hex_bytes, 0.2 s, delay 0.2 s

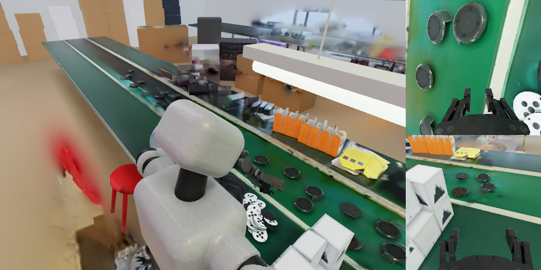R 436 643 196, 54 28 80, 83 1 -56, 72. L 330 792 807, 67 73 16, -52 61 -60, 23. Camera 868, 0 52 85, 100 0 0

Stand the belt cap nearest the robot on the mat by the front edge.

8008008008008008000008BD7D58B57937D69C0ACC
